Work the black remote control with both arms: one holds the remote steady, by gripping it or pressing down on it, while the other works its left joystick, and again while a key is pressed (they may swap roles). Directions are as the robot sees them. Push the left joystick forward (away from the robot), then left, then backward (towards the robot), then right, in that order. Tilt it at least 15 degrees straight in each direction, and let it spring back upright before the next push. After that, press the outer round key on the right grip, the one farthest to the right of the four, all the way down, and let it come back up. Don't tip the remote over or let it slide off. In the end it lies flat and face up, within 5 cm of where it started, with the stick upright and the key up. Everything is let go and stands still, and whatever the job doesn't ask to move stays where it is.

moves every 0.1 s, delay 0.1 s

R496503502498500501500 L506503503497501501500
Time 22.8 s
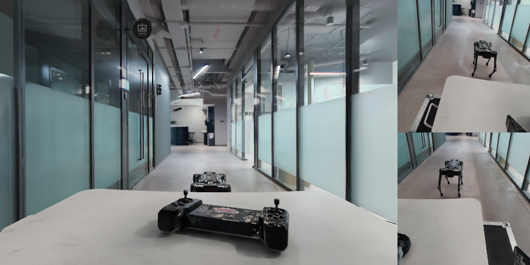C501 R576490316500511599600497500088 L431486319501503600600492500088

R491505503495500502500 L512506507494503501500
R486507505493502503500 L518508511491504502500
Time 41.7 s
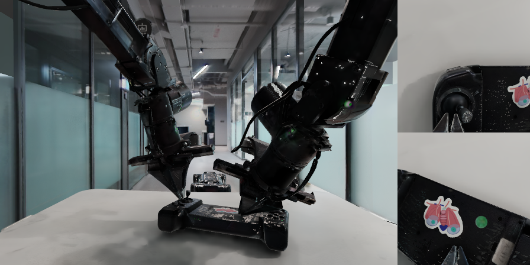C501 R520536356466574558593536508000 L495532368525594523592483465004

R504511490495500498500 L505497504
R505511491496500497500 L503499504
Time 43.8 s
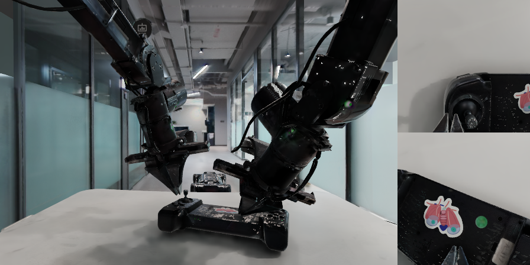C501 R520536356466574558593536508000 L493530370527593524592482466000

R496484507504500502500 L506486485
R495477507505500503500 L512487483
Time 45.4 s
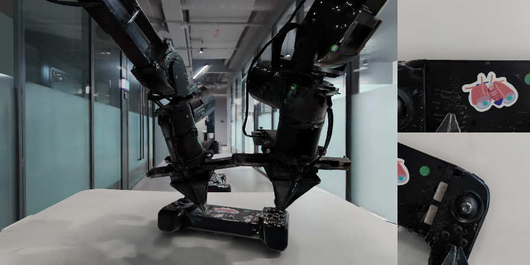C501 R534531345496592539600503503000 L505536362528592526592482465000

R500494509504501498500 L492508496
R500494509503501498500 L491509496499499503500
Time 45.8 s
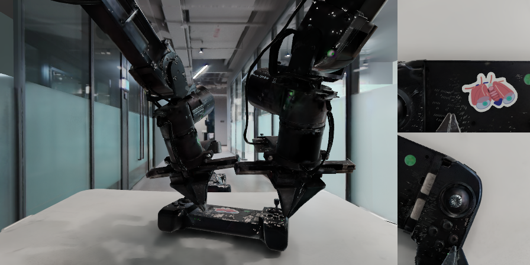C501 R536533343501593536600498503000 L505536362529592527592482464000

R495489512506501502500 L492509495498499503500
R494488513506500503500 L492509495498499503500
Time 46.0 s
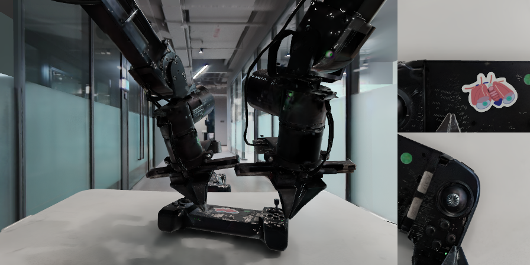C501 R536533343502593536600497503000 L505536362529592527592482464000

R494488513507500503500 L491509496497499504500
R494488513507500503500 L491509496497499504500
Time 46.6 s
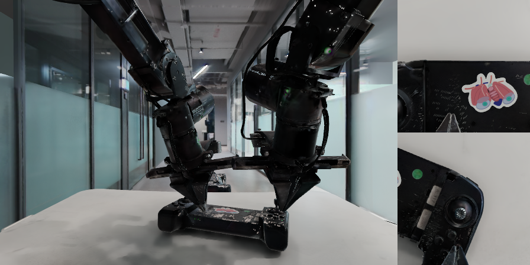C501 R535531347500591540600499502000 L505536362529592527592481464000

L494507495497499503500
L494507495497499503500
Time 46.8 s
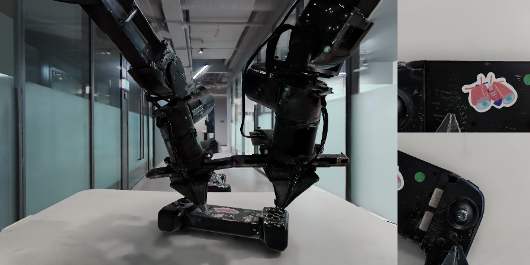C501 R535530347500591541600499502000 L505536362529592527592481464000

L494507495497500503500
L494507495498500503500
L495506495498500502500
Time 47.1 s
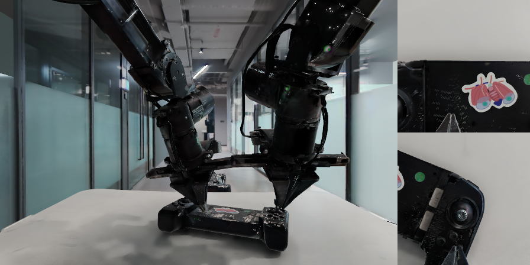C501 R535530346500591540600499502000 L505536362529592527592481464000

L495506496498499502500
L495506496497499502500
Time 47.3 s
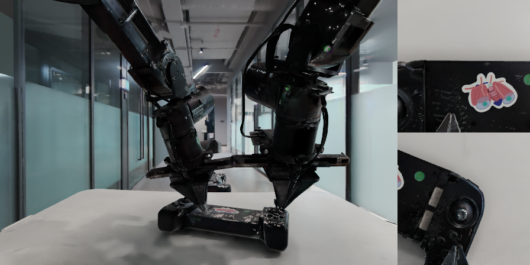C501 R535530346500592540600499502000 L505536362529592527592481464000

L495506496497500502500
L495506495498500503500
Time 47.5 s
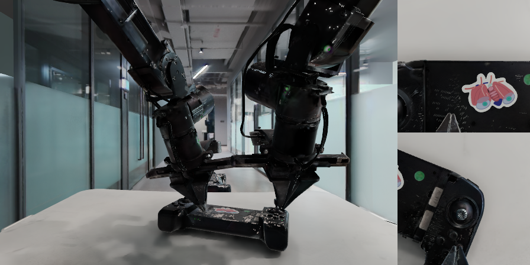C501 R535530346500592540600499502000 L505536362529592527592481464000

L495506495498500503500
L495506496498499502500
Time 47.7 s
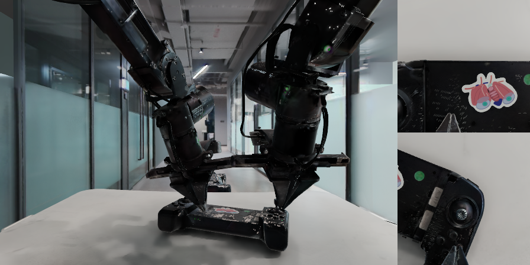C501 R535530346500592540600499502000 L505536362529592527592481464000

L494506496498499503500
L495506496498499503500
R500503500 L494508495498500503500
R500505500 L493510494498500503500
R500507500 L493510494498500503500
R500509500 L493510494497499503500
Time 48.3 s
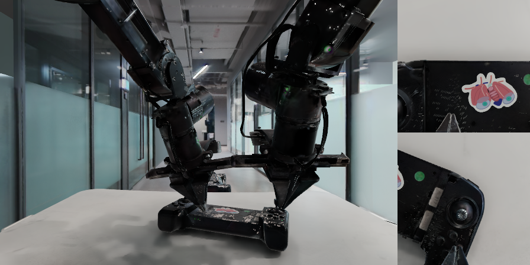C501 R535531346500591541600499502000 L505536362530591528591481464000

R501510498 L493510494497499503500
R501510497 L493510494497499503500
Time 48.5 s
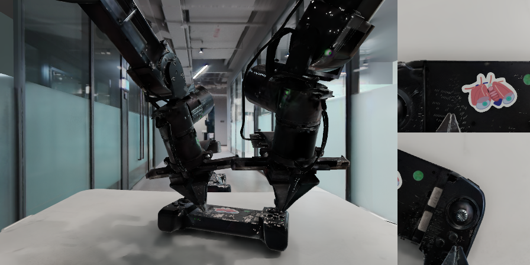C501 R535532346500591541600499502000 L505536362530591528591481464000

R500508497 L493509494497500503500
R500506498 L493510494497500503500
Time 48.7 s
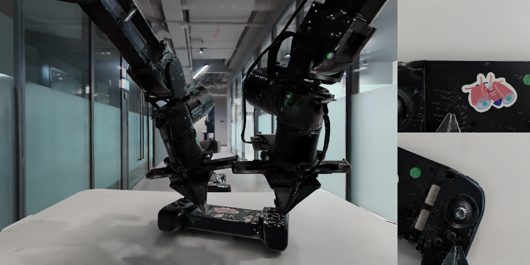C501 R535533346500591541600499502000 L505536362530591528591481464000

R500506498 L493510494497500503500
R500506498 L493510494497499503500
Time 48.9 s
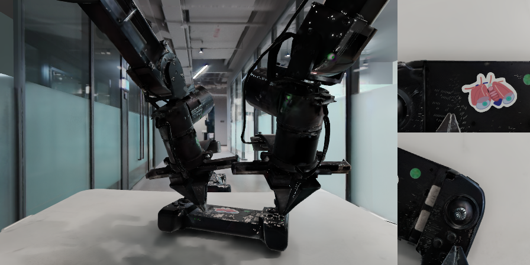C501 R535533346500591542600499502000 L505536362530591528591481464000

R500505498 L493510494497499503500
R500505498 L493510494497499503500
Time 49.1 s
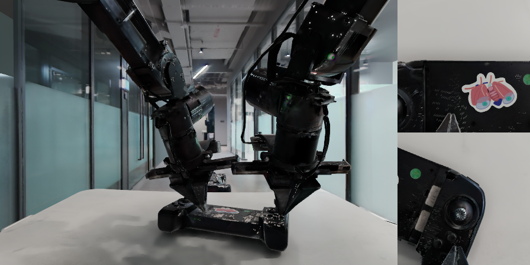C501 R535533346500591542600499502000 L505536362530591528591481464000

R500506498 L493510494497500503500
R500505498 L493510494497500504500
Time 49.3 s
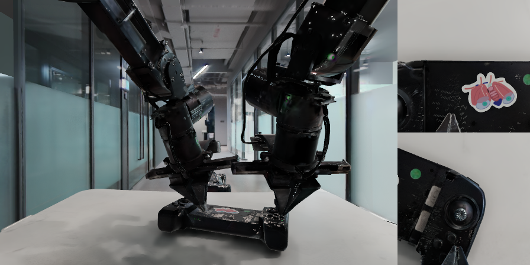C501 R535533346500591542600499502000 L505536362530591528591481464000

R500504497 L493510494497500504500
R501504496 L493510494496499503500
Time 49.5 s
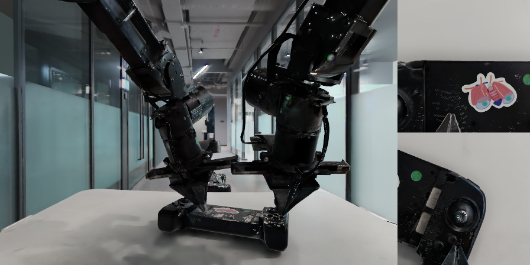C501 R535533347500591542600499502000 L505536362530591528591481464000

R500504496 L493509494497499503500
R501504497 L493509494497500503500
R501504497 L493510494497500504500
R501504497 L493510494497499504500
R500498501500500500500 L493510494497499504500
R499493504502500501500 L493510494497499503500
R498486506503500502540 L493510494497500504500
R497479507505500503540 L493510494497500504500
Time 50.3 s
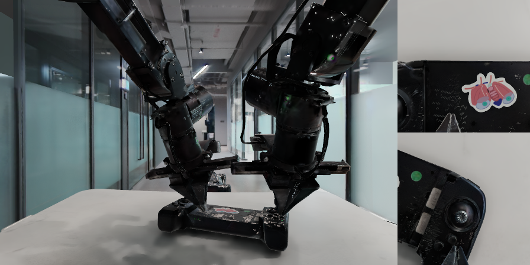C501 R535533347500591542600500502009 L505536362530591528591481464000

R497475505505500502540 L498501499499500501500
R499474503504500501540 L502493503501500499500
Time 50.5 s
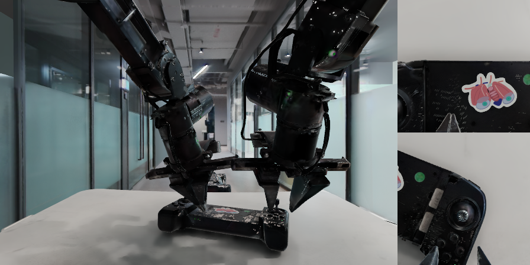C501 R534529347498590544600501502042 L505536362530591528591481464000

R501475493503500500540 L503487504502500498500
R503472487503500500530 L504481505503500497500
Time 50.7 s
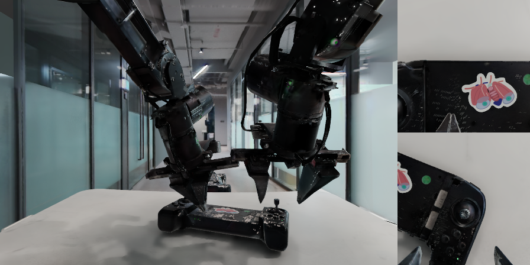C501 R534526346498590544600501502073 L505536362530591528591481464000

R503473482503501500514 L502474503503500498540
R505476481 L501466502504500497540
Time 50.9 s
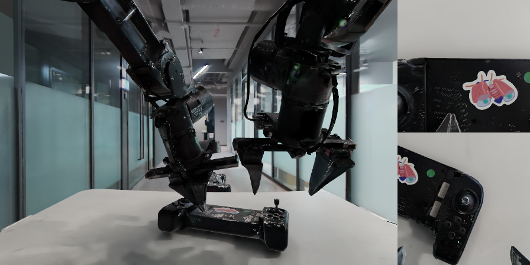C501 R535522342497589545600502503086 L504536361528592526592482465009

R505479481 L499459499505500496540
R505482484 L498458497506500496540
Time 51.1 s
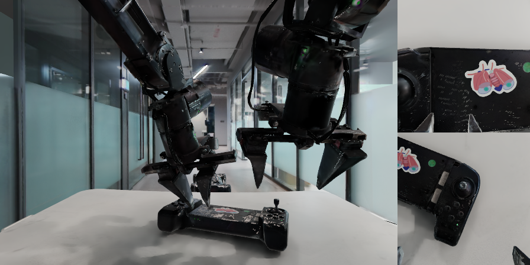C501 R535519337498589545600501502086 L503531359528592526592482465041

R504484487 L497462496505500496540
R503488494 L501471501505500496532
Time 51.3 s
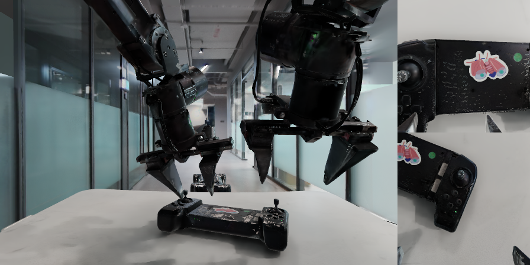C501 R536517334498589545600501502086 L501527357528592527592482465071

R502491500 L501475502505500496517
R502493503 L501477500505500496506
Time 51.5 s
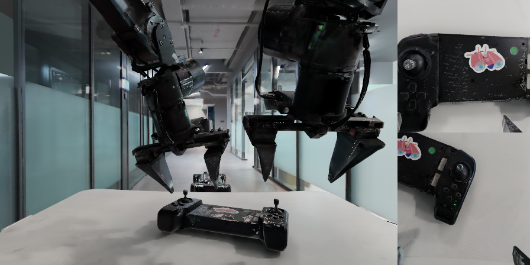C501 R536517333498590544600501502086 L500525355528592526592482465086

R501493503 L501475500505500496500
R501493503 L502475503506500495500
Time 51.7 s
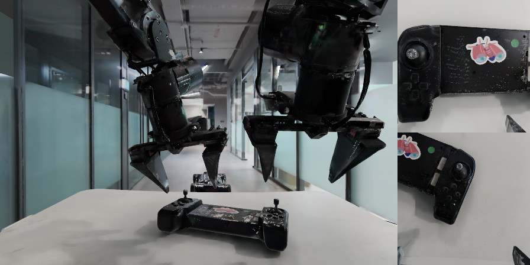C501 R536517333498590544600501502086 L499524354527593526592483465087

R501493503 L502478504505500495500
R501495503 L503479504505501495500
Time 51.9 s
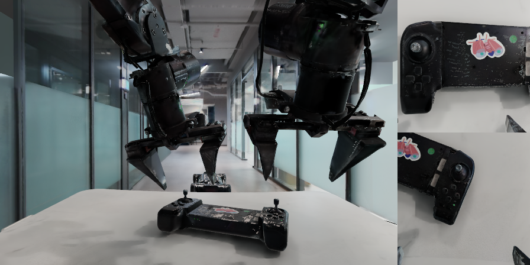C501 R536516334498589546600501502086 L498523353527593526592483465087

R500497502 L504478504505501495500
R500498502 L504478503505501495500
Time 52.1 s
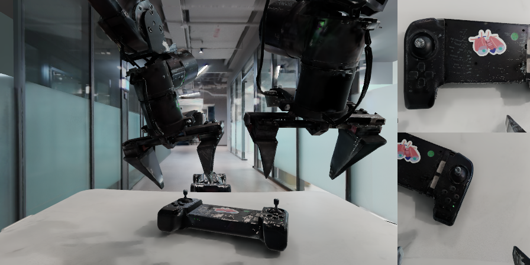C501 R537516334498589546600501502086 L497522352527593526592483465087

R499498502 L505479504505501495500
R499499501 L507481506505501495500
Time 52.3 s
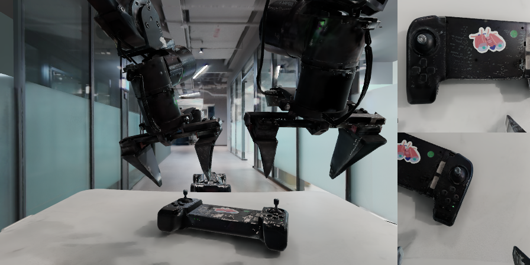C501 R537516334498589546600501502086 L496521351527592526592483465087

L508483507505501495500
L508483508505501495500
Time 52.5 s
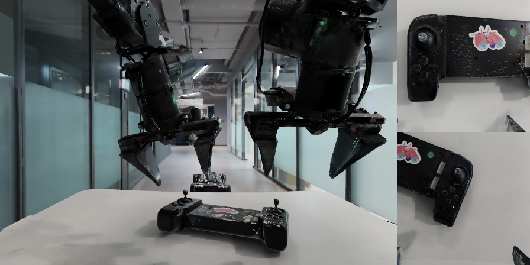C501 R537515334498589546600501502086 L496521351527593526592483465087

L508483508505501495500
L508483508505501495500
L507486508505500496500
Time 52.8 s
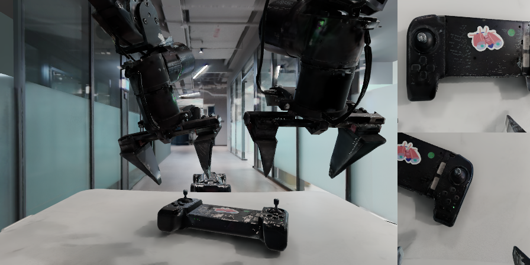C501 R536515334498589546600501502086 L497519351529592528592481465087

L505491506504500498500
L502495503
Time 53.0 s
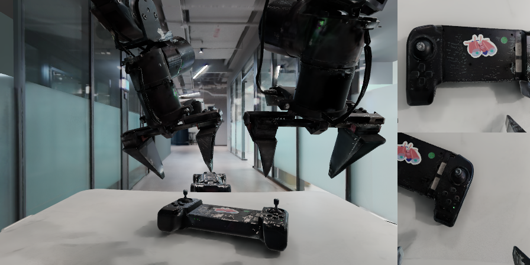C501 R536515334498589546600501502086 L497517353531590530591481464087

L501498502
hold
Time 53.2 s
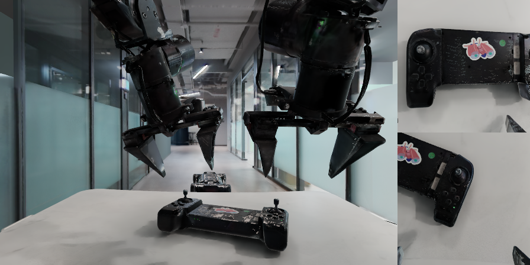C501 R536515334498589546600501502086 L498517353531590530591480464087

hold
hold
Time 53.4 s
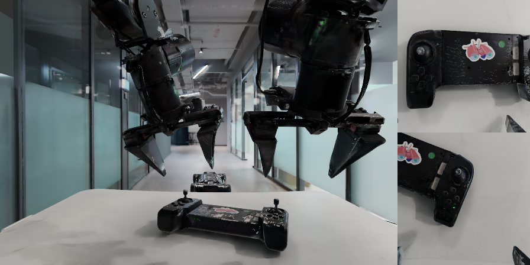C501 R536515334498589546600501502086 L498517353531590530591481464087

hold
hold
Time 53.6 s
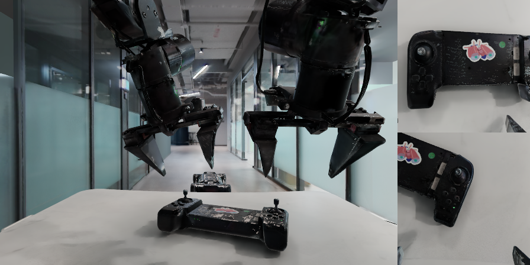C501 R536515334498589546600501502086 L498517353531590531591481464087

hold
hold
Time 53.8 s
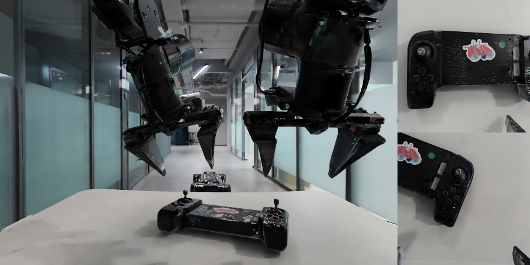C501 R536515334498589546600501502086 L498517353531590531591481464087

hold
hold
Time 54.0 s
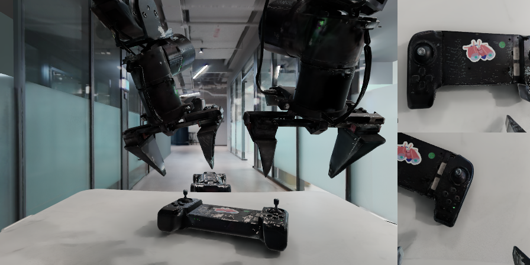C501 R536515334498589546600501502086 L498517353531590531591481464087

hold
hold
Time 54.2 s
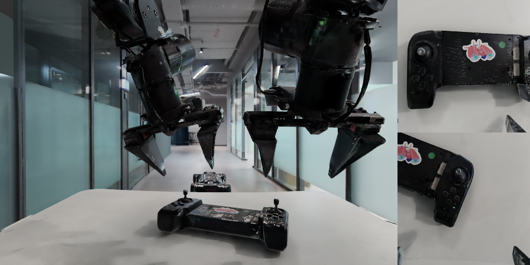C501 R536515334498589546600501502086 L498517353531590531591481464087

hold
hold
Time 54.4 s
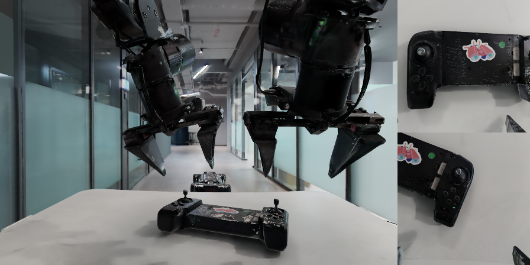C501 R536515334498589546600501502086 L498517353531590531591481464087

hold
hold
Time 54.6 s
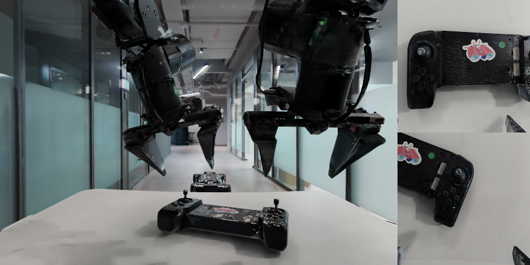C501 R536515334498589546600501502086 L498517353531590531591481464087

done
